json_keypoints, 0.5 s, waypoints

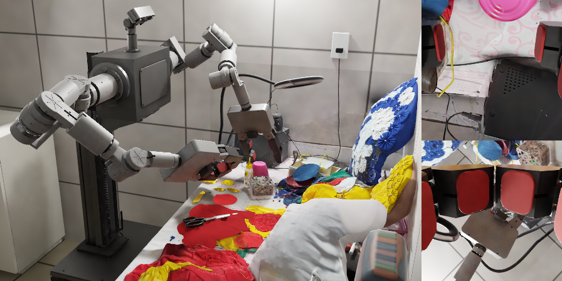R 493 -205 236, 37 86 -34, -72 4 -69, 1. L 507 237 94, 22 38 -90, -97 15 -17, 106. Camera 939 -1679 890, -32 88 -34, 94 34 0
{"right": {"points": [448.1, -308.4, 277.0, 500.4, -205.0, 243.9, 485.1, -204.2, 229.1]}, "left": {"points": [481.1, 191.3, 201.7, 445.7, 246.1, 82.9, 568.4, 227.5, 104.5]}}

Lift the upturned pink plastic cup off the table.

{"right": {"points": [448.1, -308.4, 277.0, 500.0, -205.0, 243.5, 485.6, -204.3, 229.5]}, "left": {"points": [478.2, 173.2, 216.2, 436.6, 223.7, 97.5, 558.9, 195.8, 109.7]}}
